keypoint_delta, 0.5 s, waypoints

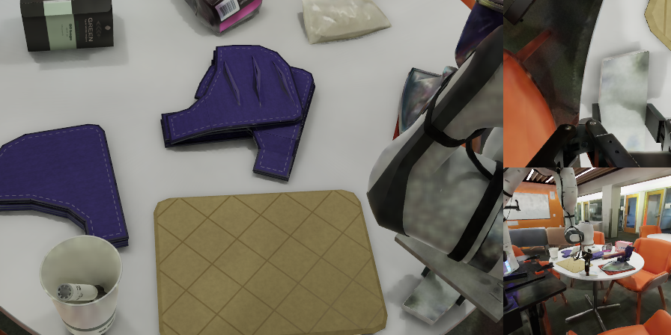R 310 850 486, -3 100 4, -73 -4 69, 49. Camera 871, 6 79 61, 100 -8 0

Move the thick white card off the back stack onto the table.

R502504504471498530529501474
